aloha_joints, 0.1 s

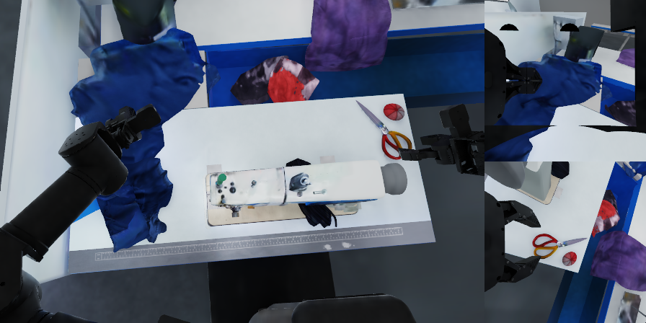R joints -73 -89 79 -108 -88 58 1, 427 -444 100, 32 12 -94, 35 -94 0, 80. L joints 57 116 39 -101 44 41 -5, 598 434 134, 66 17 -73, -66 -34 -67, 0. Camera 240 121 948, 21 -3 -98, -8 -100 1
[0.996, 2.031, 0.677, -1.765, 0.769, 0.709, -0.082, 0.00, -1.281, -1.562, 1.386, -1.884, -1.529, 1.019, 0.019, 0.74]

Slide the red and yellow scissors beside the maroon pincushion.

[0.996, 2.031, 0.677, -1.765, 0.769, 0.709, -0.082, 0.37, -1.281, -1.562, 1.386, -1.884, -1.529, 1.019, 0.019, 0.75]
